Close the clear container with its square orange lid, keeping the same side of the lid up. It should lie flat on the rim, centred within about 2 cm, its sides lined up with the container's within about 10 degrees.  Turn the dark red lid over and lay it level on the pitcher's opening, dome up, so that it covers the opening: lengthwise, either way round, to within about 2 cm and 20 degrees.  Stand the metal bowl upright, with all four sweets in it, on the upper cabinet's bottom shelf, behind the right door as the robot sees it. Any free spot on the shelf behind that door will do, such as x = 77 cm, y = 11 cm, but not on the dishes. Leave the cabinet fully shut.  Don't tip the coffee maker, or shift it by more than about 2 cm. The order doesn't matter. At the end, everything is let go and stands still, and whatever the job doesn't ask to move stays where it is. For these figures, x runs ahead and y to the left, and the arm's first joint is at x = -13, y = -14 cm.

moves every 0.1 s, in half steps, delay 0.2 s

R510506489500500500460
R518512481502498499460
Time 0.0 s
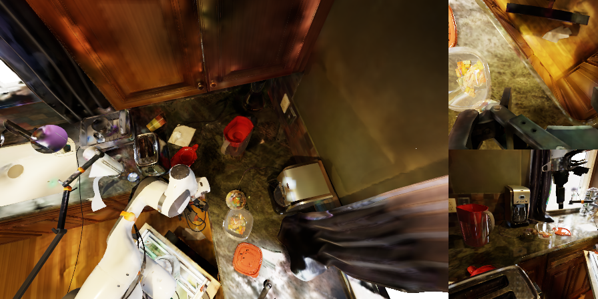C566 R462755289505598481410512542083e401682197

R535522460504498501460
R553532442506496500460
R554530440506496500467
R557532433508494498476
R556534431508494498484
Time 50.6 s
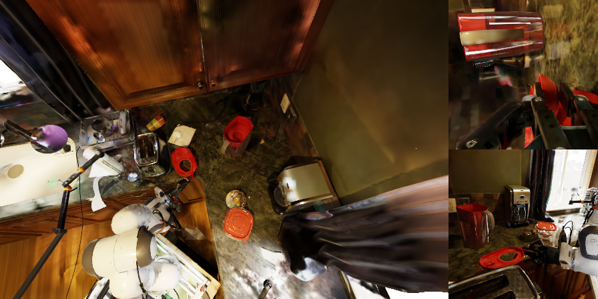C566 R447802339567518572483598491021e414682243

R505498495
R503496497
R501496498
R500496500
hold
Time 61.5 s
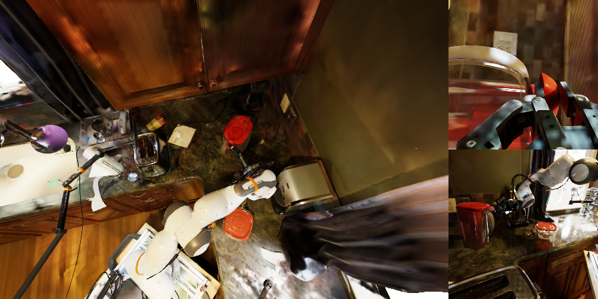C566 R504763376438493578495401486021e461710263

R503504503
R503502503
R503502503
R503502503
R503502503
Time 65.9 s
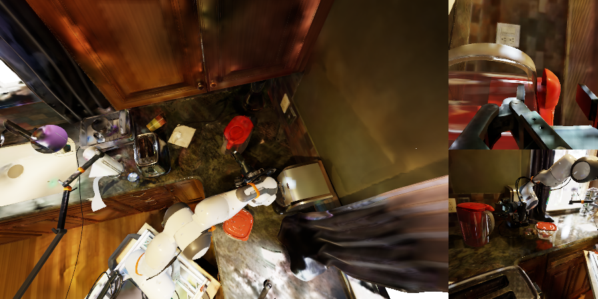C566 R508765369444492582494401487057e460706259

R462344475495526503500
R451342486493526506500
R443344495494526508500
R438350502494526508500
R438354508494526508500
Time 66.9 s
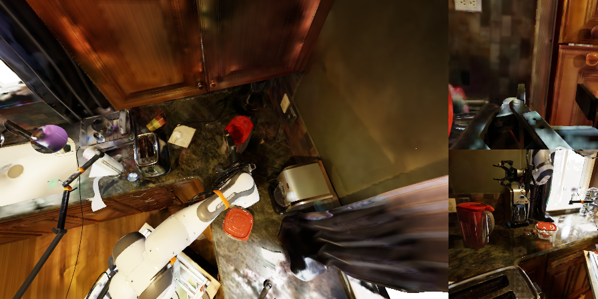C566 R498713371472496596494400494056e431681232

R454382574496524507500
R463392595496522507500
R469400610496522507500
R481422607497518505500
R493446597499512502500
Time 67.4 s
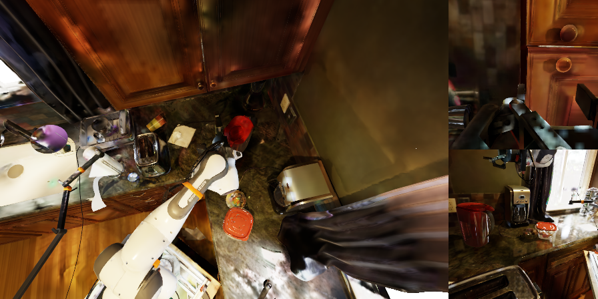C566 R488692382487499599498400499056e424679228

R504468584499508502500
R510480570
R510482560
R507482548
R503482543
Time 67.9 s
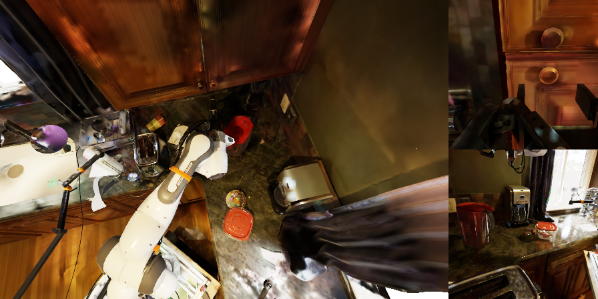C566 R485684395494500600501400500056e425681235

R500484539
R500484537
R498486538499502498500
R499486535
R498490532
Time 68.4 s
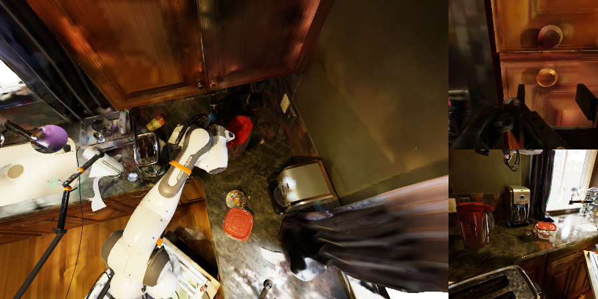C566 R485682400495499600501400499056e426682240

R498490525
R501492520
R500492516
R500492515
R500492515
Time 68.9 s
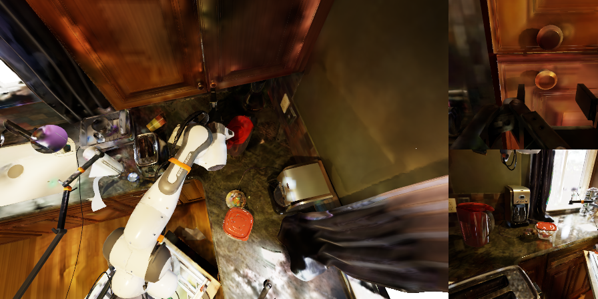C566 R485682402496499600501400499056e427683242

R500494515
R499496511
R500500506
hold
hold
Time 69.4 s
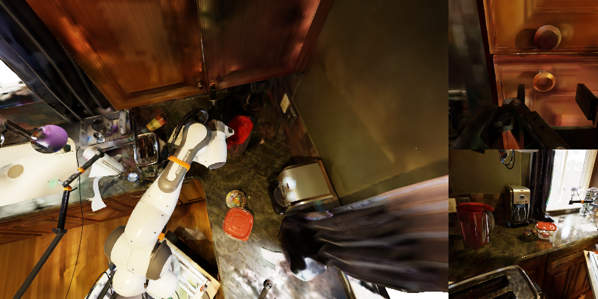C566 R485681404496500600501400500056e427683243

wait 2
R500500515
R501500527
R502500532
R501502537
R503502536
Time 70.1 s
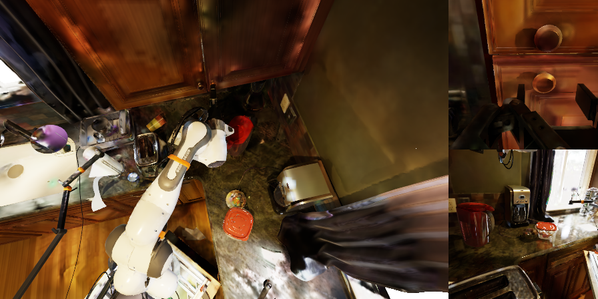C566 R485681406495500600500400500056e428684245

R502500532
R503498528
R503498526
R501498520
R501498518
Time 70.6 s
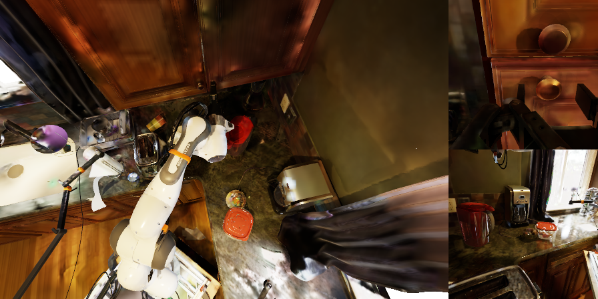C566 R485681411495500600500400500056e429686249

R500498516
R500498515
R501500512
R500500508
R500500506
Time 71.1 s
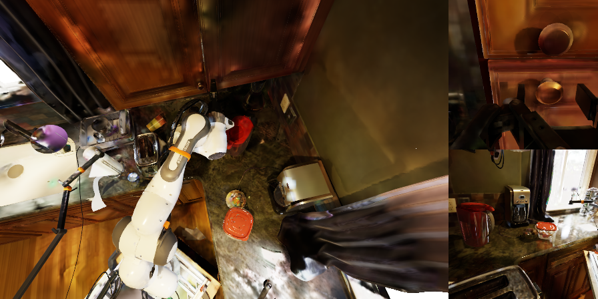C566 R485681413495500600500400500056e430687252

R499500504
hold
hold
hold
R500502500498500499460
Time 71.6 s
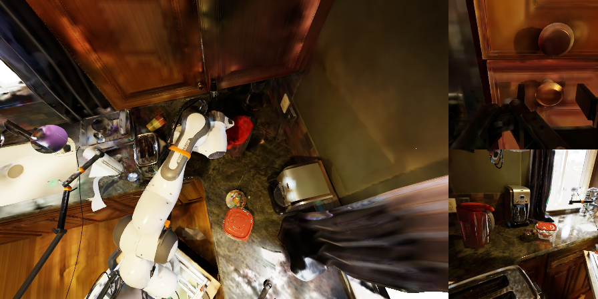C566 R485681414496500600500400500056e430688253

R500500500498500499460
R500500500500500500460
R500500500500500500460
R500500500500500500464
R500498500500500500469
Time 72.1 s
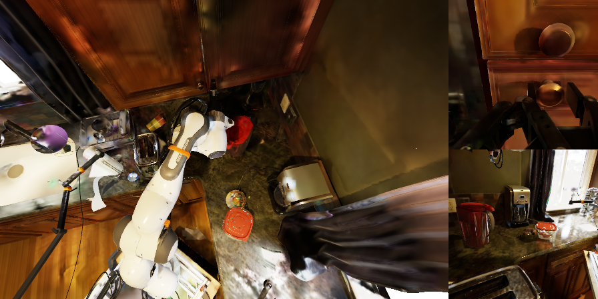C566 R485681415496501600500400501034e430688253

R500498500500500500469
R500498500500500500469
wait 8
R501498496
R502498493
R507498481500496500490
R511498470500494500490
R522500449500488500490
R530500426502484499490
R544500401500482500490
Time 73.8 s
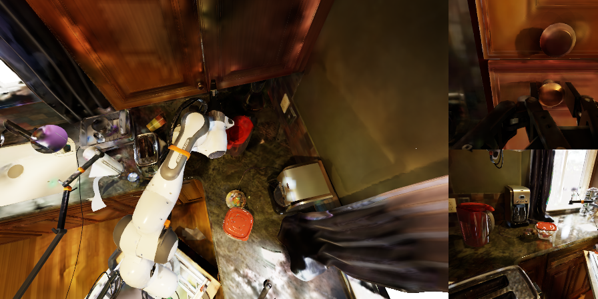C566 R485681414495501600500400501031e430688252

R554498384500482500490
R554498391500484500490
R561498389500486500490
R565498387500486500490
R564498396502488499490
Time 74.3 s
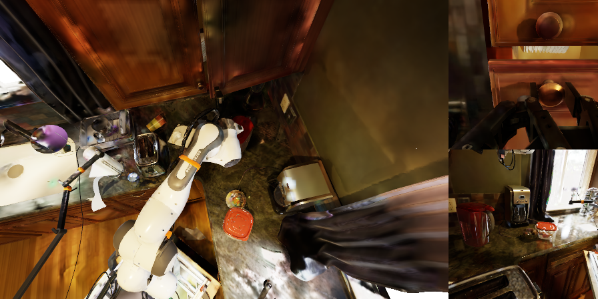C566 R490681402481501598500400501031e432685245

R570498397502488501490
R574498398502488501490
R571498409502490501490
R575498410502488501490
R578498413502488501490
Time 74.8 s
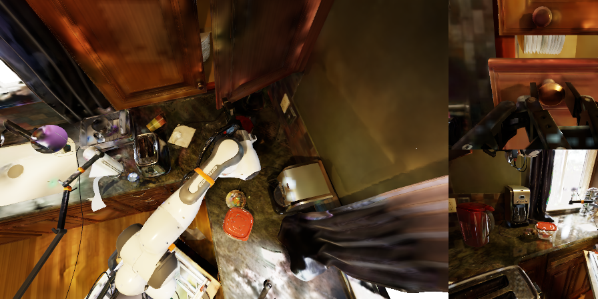C566 R499681387470501595499400501031e435684241

R571498425502486501490
R572498429502484501490
R573498433502482501490
R566498443502482501490
R571498442502480499490
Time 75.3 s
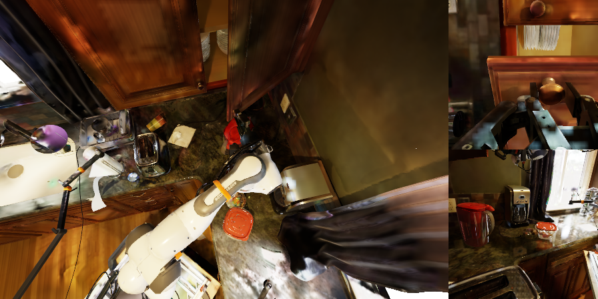C566 R511681374464501593500400501031e440685240

R576498443502478499490
R573498448502480499490
R570498452502482501490
R564498460502484501490
R555498467502484501490
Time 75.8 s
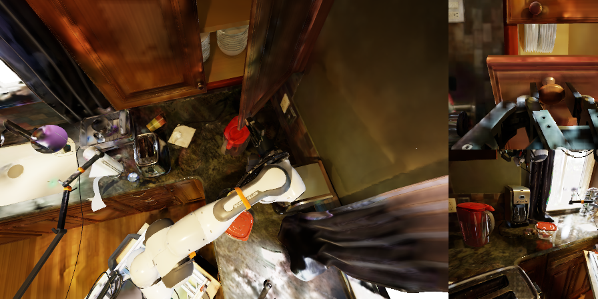C566 R523681364454501589500400502031e451691243

R549498473504486501490
R541498477504488501490
R534498481504490501490
R529498484504492501490
R527498485504494501490
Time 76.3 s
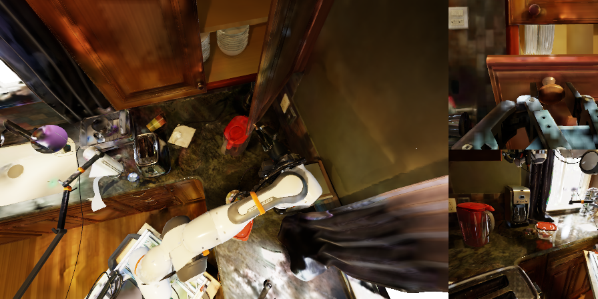C566 R531681359448502585500400502031e462699246

R527498487504494501490
R527498487504494501490
R529498484504494501490
R524498488504496501490
R518498491
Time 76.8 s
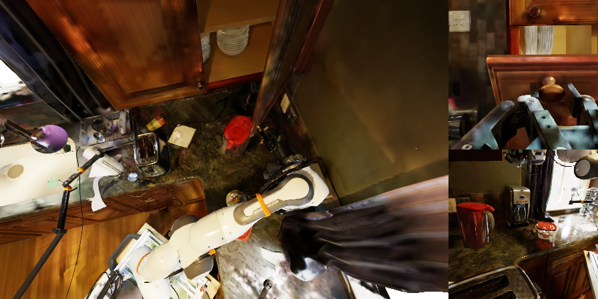C566 R534681357445502584500400502031e468705247

R513498493
R511498495
R509498496
R509498496
R507498496
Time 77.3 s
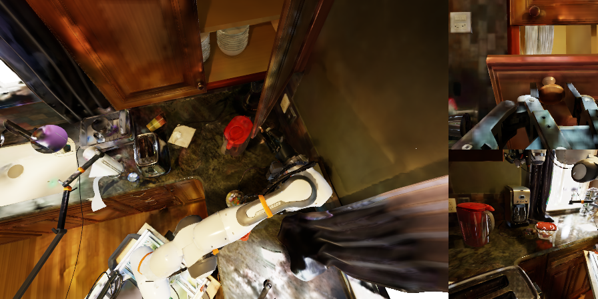C566 R536681357445502583500400502031e470708247

R507498496
R507498496504498501519
R507498496504498501519
R507498496504498501519
R507496494506498500513
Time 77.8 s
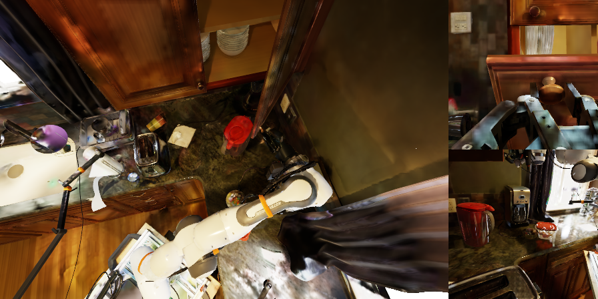C566 R536681357444502583500400503034e471708248

R504488491506498500505
R501482489508498500500
R499484490
R496490493
R495498495
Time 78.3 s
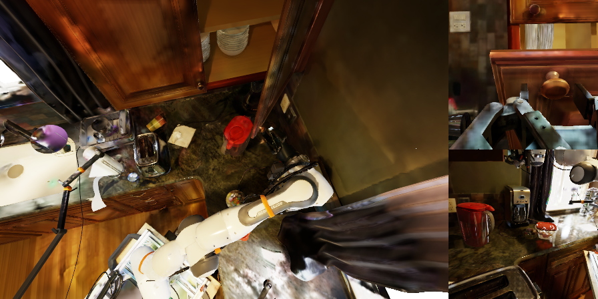C566 R537682357444501583500400501050e472710248

R495502497
R495504497
R498504499
hold
hold
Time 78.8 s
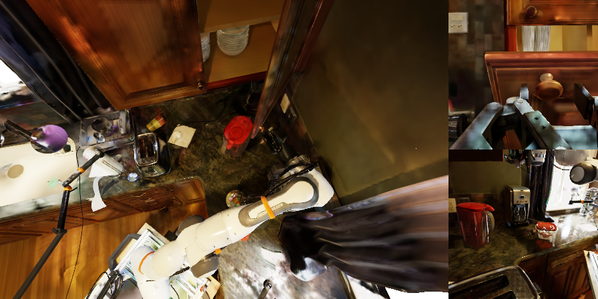C566 R537680356444500583500400500050e473710248

hold
hold
hold
hold
R504500493
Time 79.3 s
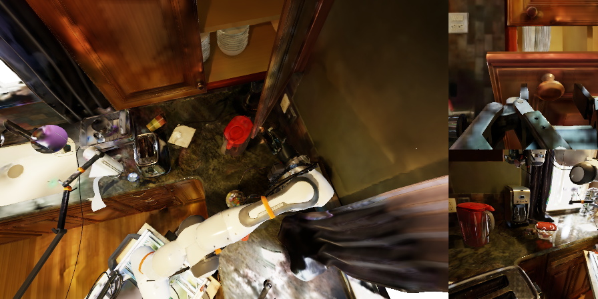C566 R537681356443500582500400500050e473710247

R509500485
R516504467498502501500
R523508453497502503500
R515526438489504507486
R502540429482506511486
R492534446484506508489
R474542449478508512500
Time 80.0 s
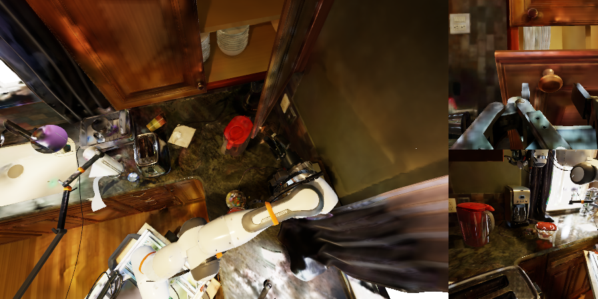C566 R541684348444500583503400502039e472708244

R459550449471510514500
R457552454471510514500
R449558449466514519500
R447564448462516522500
R455554456468516521500
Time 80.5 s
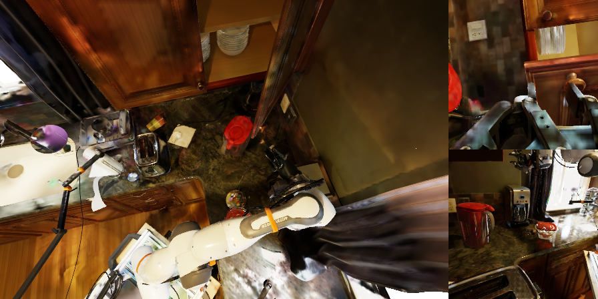C566 R538692341446507584509401514036e466700241

R460558457464518522500
R460564457461520525500
R468556465466518521500
R467560463464518522500
R467568461461520523500
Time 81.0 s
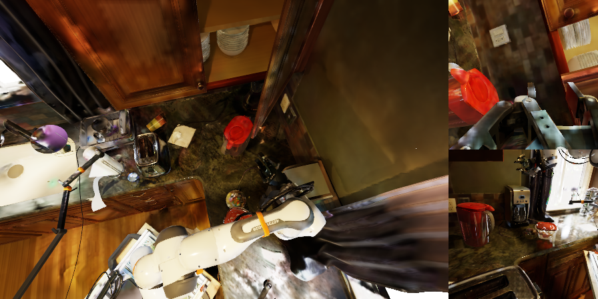C566 R532703333449517584521408532036e456691236

R474558465466518519500
R474562465464518520500
R474570464460520521500
R479558468465518517500
R479564468463518518500
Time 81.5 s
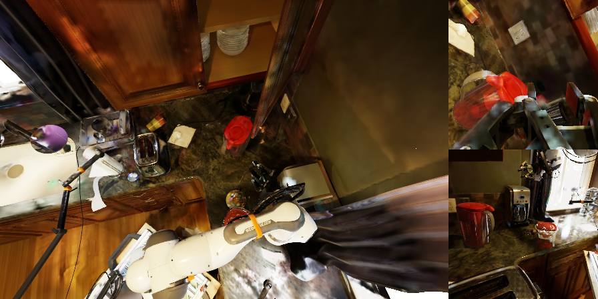C566 R527715327451527583534418547036e449687233

R481572468460520521500
R487560473465518517500
R488568472463518518500
R490574472460518519500
R493562475465516516500
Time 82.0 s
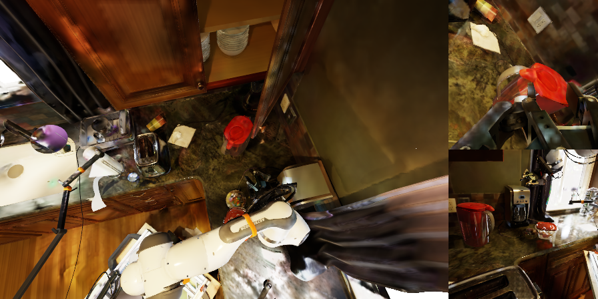C566 R524728323452537580546434559036e445685231

R494568477463518518500
R498574476460520519500
R498562478465518516500
R501568479463516516500
R505578480460518519500
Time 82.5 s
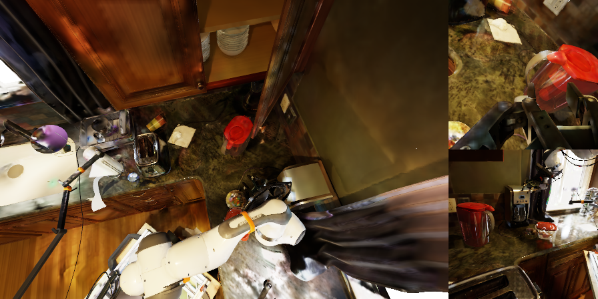C566 R522741319452547574557452567036e445685231

R508566483465516516500
R511576487461516517500
R515586488457516518500
R516572490462514514500
R518578491462516514500
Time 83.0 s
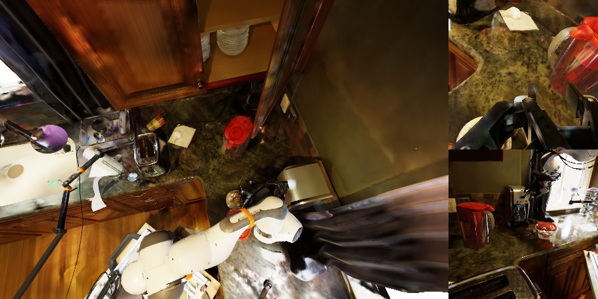C566 R521754316450554568566473570036e446686233

R520582490459516517500
R522568490464514512500
R525574493466514511500
R528580495465512509500
R530576494469512508500
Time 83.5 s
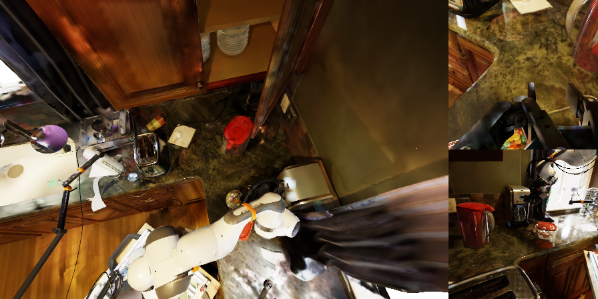C566 R520770315447560560572496569036e451689237

R530584496472510505500
R532590498478508502500
R532594498480506501500
R531568498483504498500
R529560501487504497500
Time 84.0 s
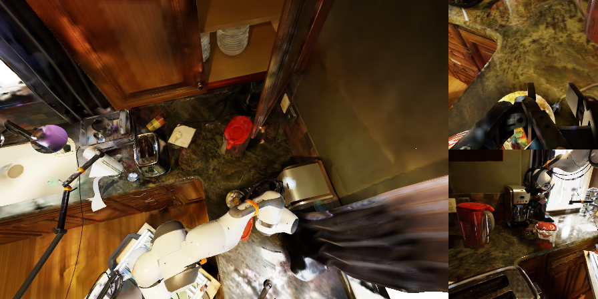C566 R522784314445563555575507566036e455693241

R530552502490502494500
R530550504492502494500
R528546505494502493500
R527540507496502493500
R525532508496502493500
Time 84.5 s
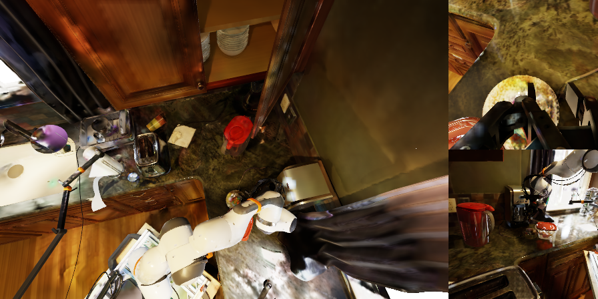C566 R523795313444564553575512565036e460697244

R525524508498502492500
R525520508498502494500
R525518508498502494500
R527520507498502494500
R527520507498502494500
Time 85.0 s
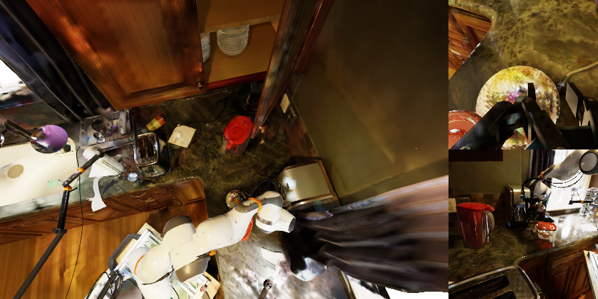C566 R523801313444565552575512565036e462699246

R527516507498502494500
R524510506498502494500
R524504506498504492500
R524500506498504492500
R522498506498504494500
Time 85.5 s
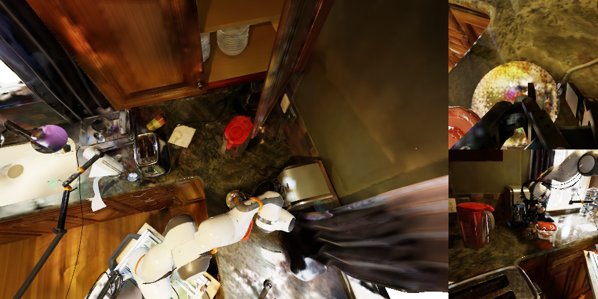C566 R524804314444565552575512565036e463700247

R520498507498502494500
R518498506
R511500503
R506502500
R502504499
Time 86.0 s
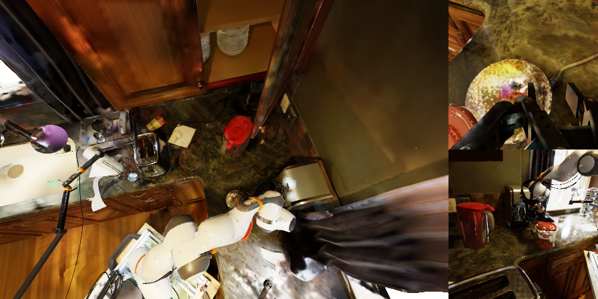C566 R526804314446566553576510565036e463701247

hold
hold
hold
hold
hold
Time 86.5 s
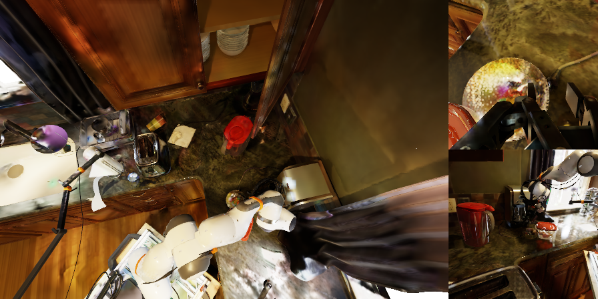C566 R527804314447566552576510564036e463701247

hold
hold
hold
hold
R493516506
